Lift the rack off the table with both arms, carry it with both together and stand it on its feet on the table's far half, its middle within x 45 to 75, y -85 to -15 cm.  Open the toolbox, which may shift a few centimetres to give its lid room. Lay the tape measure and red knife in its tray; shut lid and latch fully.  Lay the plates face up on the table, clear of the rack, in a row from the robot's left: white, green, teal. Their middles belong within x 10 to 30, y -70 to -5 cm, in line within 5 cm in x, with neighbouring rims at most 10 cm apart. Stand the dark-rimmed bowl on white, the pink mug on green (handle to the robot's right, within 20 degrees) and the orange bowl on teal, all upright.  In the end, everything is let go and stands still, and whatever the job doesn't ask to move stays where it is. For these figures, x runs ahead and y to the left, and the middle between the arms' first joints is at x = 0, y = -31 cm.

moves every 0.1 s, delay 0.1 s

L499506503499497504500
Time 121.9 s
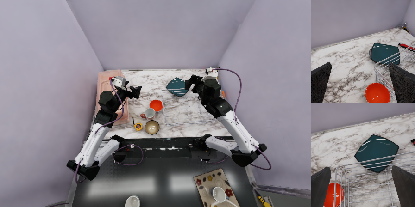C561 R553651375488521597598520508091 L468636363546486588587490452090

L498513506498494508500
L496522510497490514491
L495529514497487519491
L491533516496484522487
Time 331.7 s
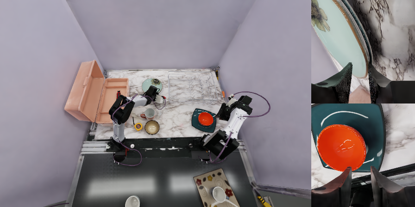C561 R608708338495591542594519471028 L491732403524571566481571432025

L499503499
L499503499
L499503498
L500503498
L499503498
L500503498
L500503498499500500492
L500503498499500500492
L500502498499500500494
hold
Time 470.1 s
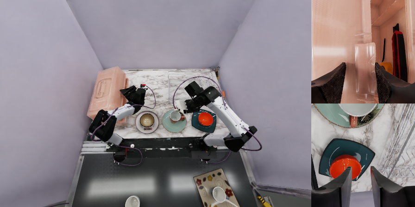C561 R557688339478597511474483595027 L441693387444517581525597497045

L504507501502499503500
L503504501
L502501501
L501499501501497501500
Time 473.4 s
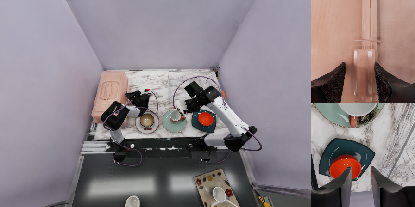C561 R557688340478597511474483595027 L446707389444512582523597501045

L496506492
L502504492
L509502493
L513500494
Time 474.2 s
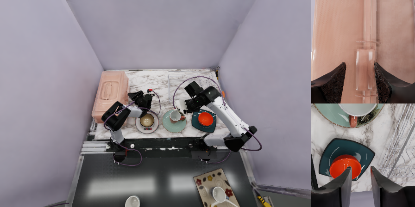C561 R557688340478597511474483595027 L453705388446511584523597502045

L503504497496498503500
L505505497496498503500
L506505497496498503500
L505505497496498503500
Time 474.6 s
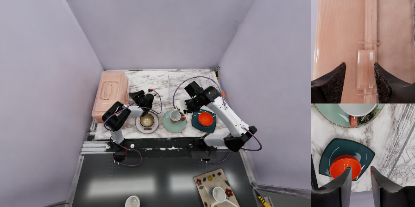C561 R557688340478597511474483595027 L455704389446511583524597502045

L502505496496498503500
L498506496496498504500
L497506496496498504500
L496506496496499504500
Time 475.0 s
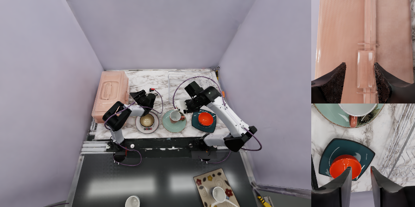C561 R557688340478597511474483595027 L456704389446511583524597502045

L497506496496499503500
L497506496497499503500
L497506497497499503500
L498504498498499502500
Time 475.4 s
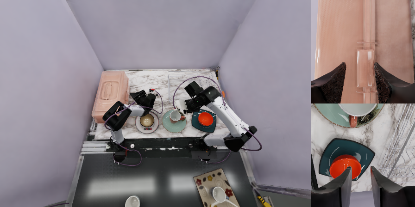C561 R557688340478597511474483595027 L456705388445512583522597501045

L498504498
L498502498
hold
hold
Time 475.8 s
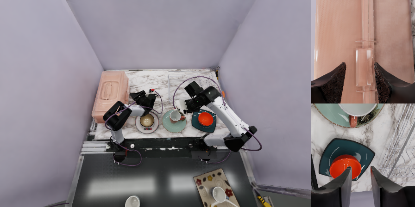C561 R557688340478597511474483595027 L456706388444512582521598499045

hold
hold
hold
hold
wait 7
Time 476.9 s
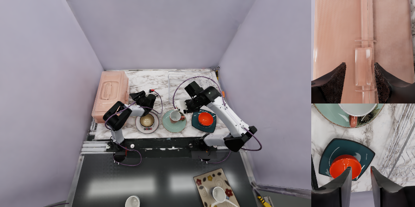C561 R557688340478597511474483595027 L455706388444513582520598499045

done
